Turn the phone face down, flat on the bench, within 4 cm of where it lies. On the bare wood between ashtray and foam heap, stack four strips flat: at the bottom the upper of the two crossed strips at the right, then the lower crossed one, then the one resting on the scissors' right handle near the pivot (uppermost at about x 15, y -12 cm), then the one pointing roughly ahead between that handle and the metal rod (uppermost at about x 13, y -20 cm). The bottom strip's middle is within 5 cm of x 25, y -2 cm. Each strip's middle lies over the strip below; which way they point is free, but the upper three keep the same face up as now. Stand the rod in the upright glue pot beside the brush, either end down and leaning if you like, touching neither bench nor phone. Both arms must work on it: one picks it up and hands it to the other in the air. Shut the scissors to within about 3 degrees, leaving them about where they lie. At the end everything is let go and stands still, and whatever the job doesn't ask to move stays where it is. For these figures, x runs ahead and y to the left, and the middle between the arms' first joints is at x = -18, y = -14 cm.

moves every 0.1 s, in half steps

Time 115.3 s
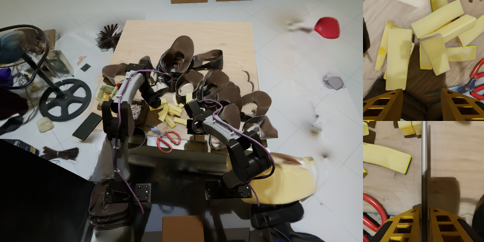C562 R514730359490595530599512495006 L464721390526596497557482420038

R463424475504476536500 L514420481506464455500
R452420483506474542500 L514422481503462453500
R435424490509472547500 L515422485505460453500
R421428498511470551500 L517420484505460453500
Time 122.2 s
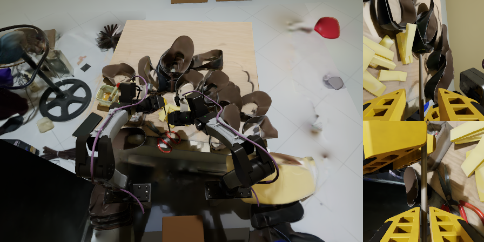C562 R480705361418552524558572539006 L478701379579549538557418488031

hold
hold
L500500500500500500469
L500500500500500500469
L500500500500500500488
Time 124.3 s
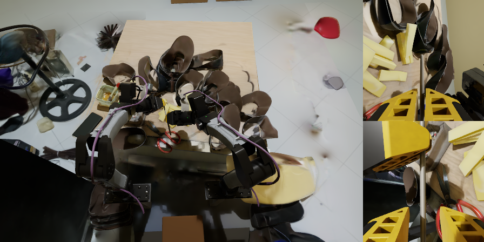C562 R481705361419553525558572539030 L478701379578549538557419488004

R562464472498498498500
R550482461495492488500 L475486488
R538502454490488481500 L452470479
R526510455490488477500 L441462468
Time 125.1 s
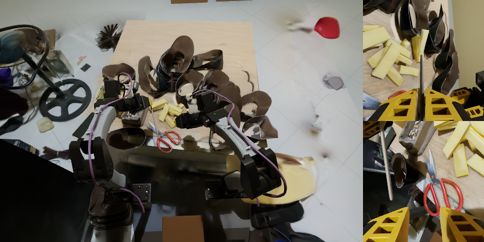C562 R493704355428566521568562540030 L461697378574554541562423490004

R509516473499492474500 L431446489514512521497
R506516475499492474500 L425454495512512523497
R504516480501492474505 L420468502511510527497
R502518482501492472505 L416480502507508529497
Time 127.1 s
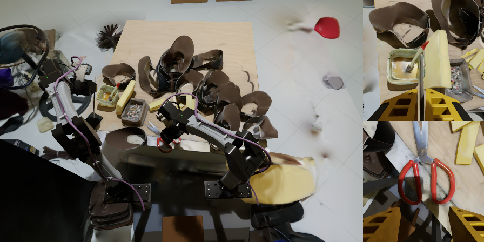C562 R484718346470594517572510569052 L397689396531575558594484470004

R505520493500494478505 L452490507506504518497
R507518491500496480500 L454490506506502516497
R507516491500496480500 L458490506506502516497
R507516491498498482500 L464488505505502514497
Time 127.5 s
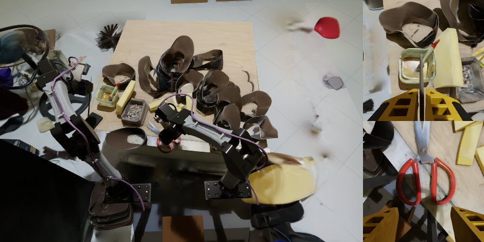C562 R483719346475595518570506571055 L392689397527576559595490469004

R507516493498498484500 L468486505507502511497
R510516495498498484500 L469486507507502511497
R509514493498498484500 L467486507507500511497
R509516493498498484500 L467486509507500511497
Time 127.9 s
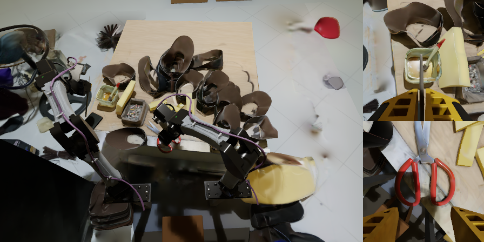C562 R482720346477596518569503572055 L389690398525576560595493469004

R509514493497498486500 L473486507507500509497
R509512493497500486500 L478484504507502507497
R512510495497500488500 L482484502505502508497
R510510495497500488500 L484484502505502506497
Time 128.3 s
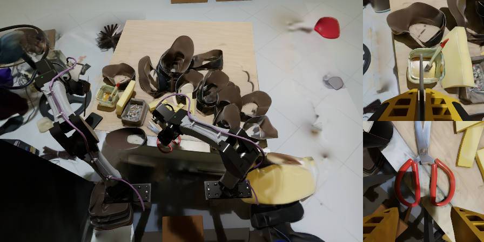C562 R482720346478596519569502572055 L388690398524576560595495469004

R511512493497500488500 L484484502505500506497
R509510493497500490500 L486484501505500506497
R508506495497500494500 L488488499
R506502497 L494492501
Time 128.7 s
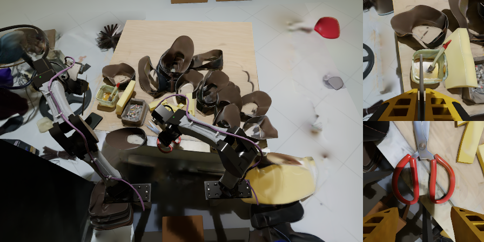C562 R483721345482597517569500573055 L386688398522575562595498469004

L498496500
hold
hold
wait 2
R498522502495502494500 L511496527506500495497
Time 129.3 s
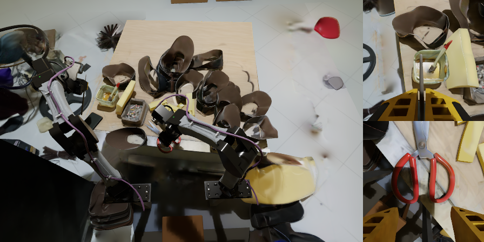C562 R483721345482597517569500573055 L386688399522575562595499469004

R496544504489502489500 L520492556512500495497
R496564504486502485500 L524486582517500492497
R500554502487502487500 L527484576517500492497
R500546502491502493500 L532478581521500490497
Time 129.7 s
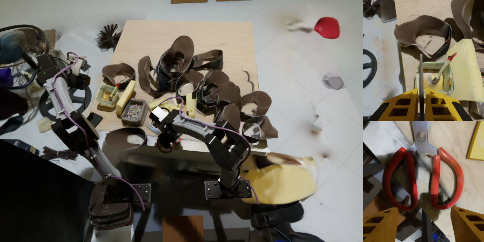C562 R483730345490599510569499573055 L387688408522572566595500468004

R498542504 L532470583525498488497
R496548504 L534466597529498487497
R496544502498500500500 L532470583525500488497
R498550500 L534484583525502488497
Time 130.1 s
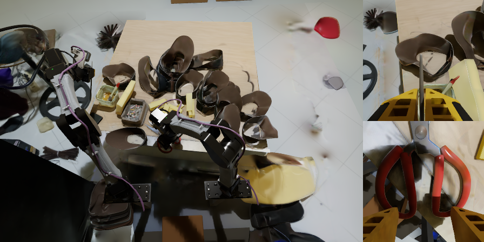C562 R483735345492599509569499573055 L391687419523565572595501469004

R500552500 L532496585525500486497
R502542500 L525496566521500488497
R502532500 L521522546517500490497
R500520500 L515544527513502493497
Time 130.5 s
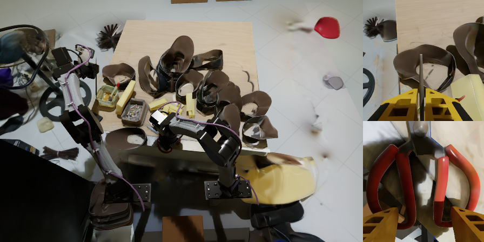C562 R483739345493599508569499573055 L393691427525560576595500469004

R500516500 L512554515509502493497
R504516498 L513544511510502495497
R504516498 L513522513514502497497
R504514498 L513518511514502497497
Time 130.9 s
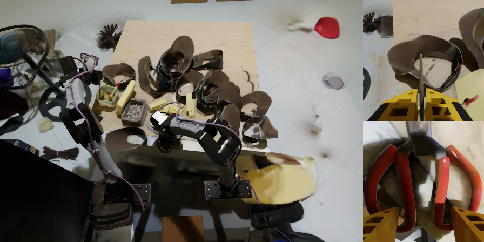C562 R483740345492599509569499573055 L392703428525561575595498470004

R500508498 L515514509512502497497
R498504498 L515508507512502497497
L515500507512502497497
L517500504510502495497
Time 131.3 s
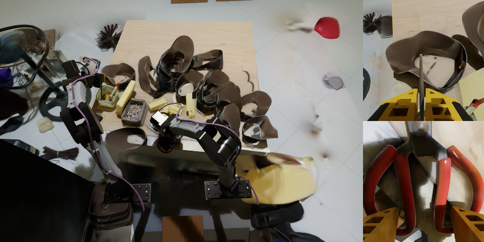C562 R483741345492599509569499573055 L392708428525560576595499470004

L517498504510502495497
L516500502508502495497
L516502502508502495497
L518502502505502493497
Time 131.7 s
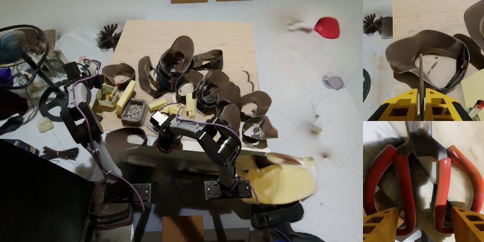C562 R483741345492599509569499573055 L392710428524559577595500470004

L518498502505502493497
L516496500505502493497
L518496500505502493497
L518498500503502494497
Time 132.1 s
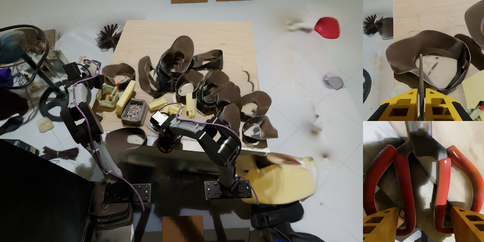C562 R483741345492599509569499573055 L392710429524558578595501470004

L518494500503502494497
L518494500503502494497
L518492500503502494497
L514490501504502496497
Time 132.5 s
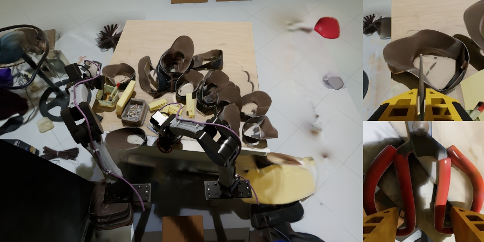C562 R483741345492599509569499573055 L393711429525558578595499470004

L510486499
L508488497
L508488497
L506490497
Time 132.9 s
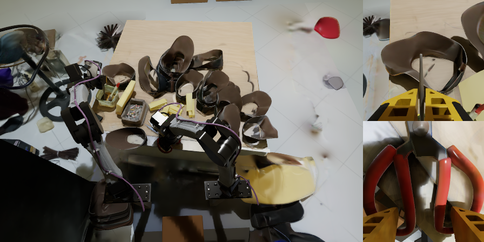C562 R483741345492599509569499573055 L394711429527556578595498469004

L502490498
L498490496
L494490497
L494492497
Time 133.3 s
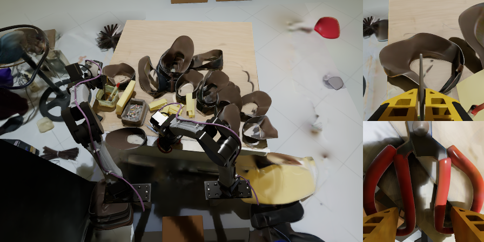C562 R483741345492599509569499573055 L395710429527556578595498469004

L494496497
L494500497
L496502498
L496504498
L498502498
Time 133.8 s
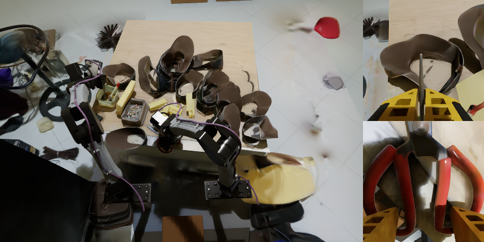C562 R483741345492599509569499573055 L395709429527556578595498469004

hold
hold
hold
hold
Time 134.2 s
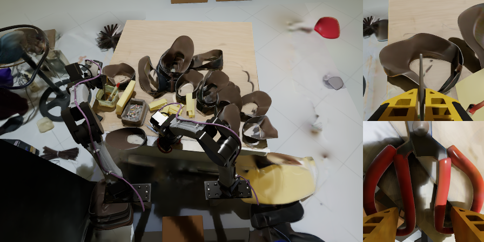C562 R483741345492599509569499573055 L395710429527556578595497469004

hold
R500500500500500502495 L498500502500500502525
R500500500500500502495 L498500502500500502525
R500500500500500500494 L498500500500500502518
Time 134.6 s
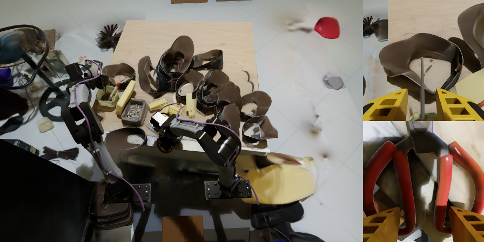C562 R483742345492599508569499573050 L395710429527556578595497469027

R498498502502500502494
R498496504502500502494
R498496504502500502494
R498496504502500502494
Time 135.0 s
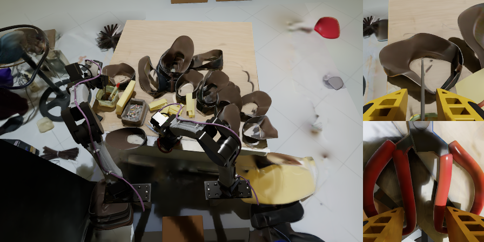C562 R484742345492599508569499573042 L395710429527556578595497469027

R498496504502500502494
R498496504502502502494
R498498504502502502494
R498498504502502502494
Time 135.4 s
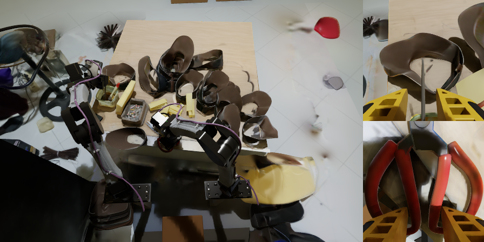C562 R483742345492599508569499573033 L395710429527556578595498469027

R498498502502502500494
R498496502502502500494
R498496502500502500494
R498496502500500500494
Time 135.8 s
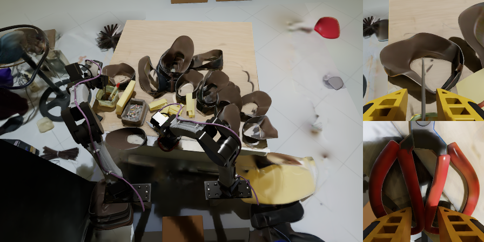C562 R483742345492599508569499573025 L395710429527557578595498469027

R498498500500500500494
R498496502500500500494
R498496502500500500495
R498496500500500500495
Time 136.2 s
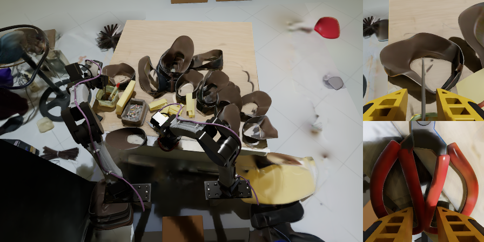C562 R483742345492599508569499573022 L395710429527557578595498469027

R498496502500500500514
R498498500500500500510
R498496502500500502505
R498498502
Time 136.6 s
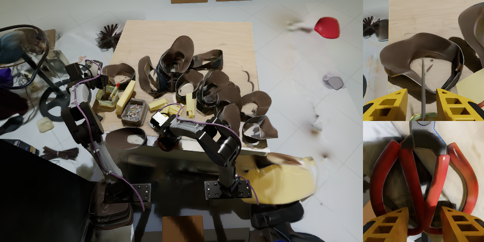C562 R483742345492599508569499573032 L395710429527557578595498469027

R498498502
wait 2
R500482502 L495488486
R498466502 L491480473
R497428506507500507500 L482454439496500500500
R501398506513500513500 L471438408492500501500
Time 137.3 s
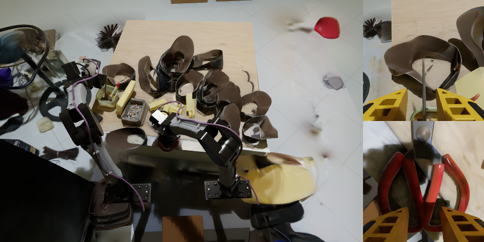C562 R482737347489599511569500573032 L393703425525556579595500469027

R507376505518500516500 L467430389478502502500
R509372505518500518500 L470432382466504503500
R511378505516500517500 L481438385456506504500
R510386503515498515500 L487442385450506505500
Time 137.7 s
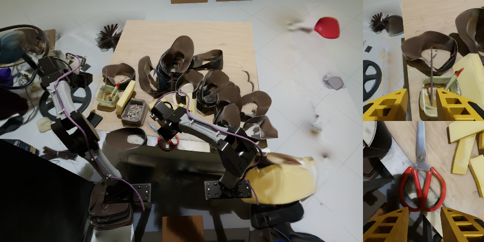C562 R480718349477595522570501572031 L386687412521562575596504471027

R512426497509498507500 L497480408456504500500
R511464493 L504526435463504494500
R511494493 L508574463465502487500
R511504493497496494500 L508578479473502487500
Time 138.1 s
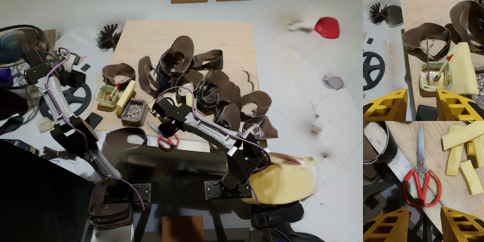C562 R481709349473593525570501571031 L385676401518571568595505469027

R508502495 L501566492481502488500
R506502495 L498560500483502490500
R504500496 L498556502485500489500
L496542502489500493500
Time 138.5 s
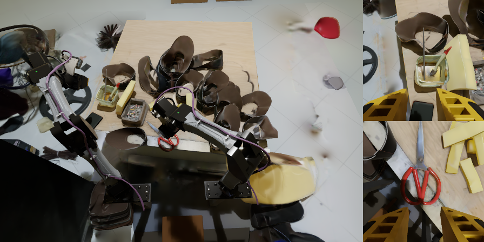C562 R482709349474594524569500572031 L385684401522575562595499468027

L498514500
L500496498
L500494498
L500494498
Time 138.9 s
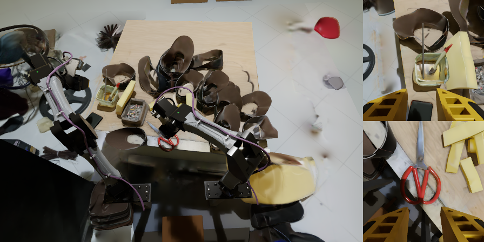C562 R482709349475594524569500573031 L385685401523576561595497468027

L500492500
L500492500
L500490500
L500490500
L500488502
L500488502
L500488502
L500488502
L500488502
L500488502
L500490502
L500490502
L500490502
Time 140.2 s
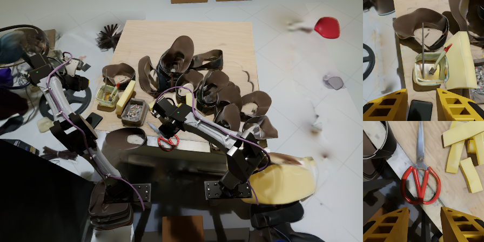C562 R482709349474594524569500573031 L385685401522576561595498468027

L500494502
hold
hold
hold
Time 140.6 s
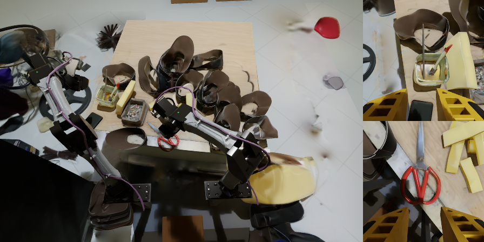C562 R482709349474594524569500573031 L385685401522576561595498468027

hold
hold
hold
hold
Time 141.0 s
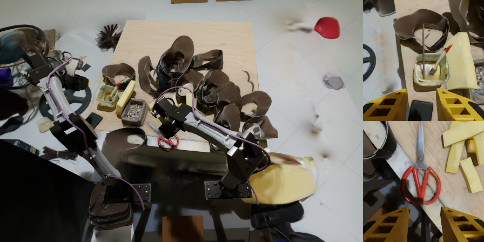C562 R482709349474594524569500573031 L385685401522576561595498468027

hold
hold
hold
hold
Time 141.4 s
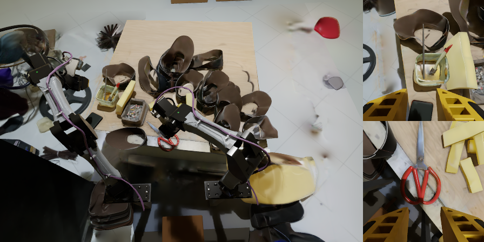C562 R482709349474594524569500573031 L385685401522576561595498468027

done
